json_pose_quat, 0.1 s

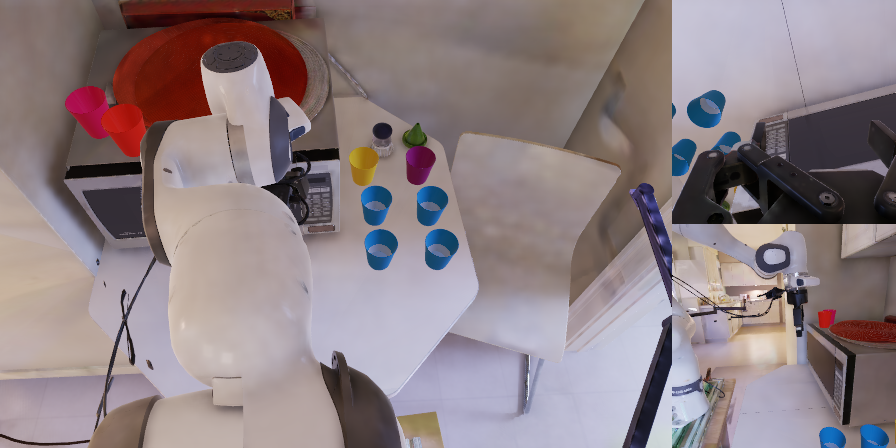R 455 -24 344, 8 -3 -100, 30 95 -1, 87. Camera -96 -73 1093, 54 -7 -84, -13 -99 0
{"arm": {"position": [0.455, -0.024, 0.344], "rotation": [0.042, 0.151, 0.988, -0.010], "gripper": 0.087}}

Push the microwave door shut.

{"done": true}
